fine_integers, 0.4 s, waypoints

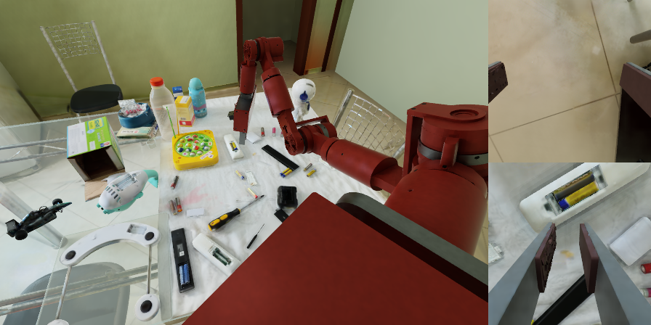R 555 -490 66, 7 4 -100, 58 -82 1, 19. L 196 435 -409, 25 0 -97, 0 -100 0, 94. Base. Head -46 45. Camera 95 -42 585, 51 -50 -70, -71 -71 -1
55541,-49023,6625,-29812,-9441,-1253,1912,19616,43465,-40853,-31172,54,-3882,9400,0,0,0,-8007,7787

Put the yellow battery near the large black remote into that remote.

45466,-57386,6431,-26399,-15984,-1557,1808,19622,43462,-40851,-31173,64,-3894,9400,-10,3,-1,-7991,7788
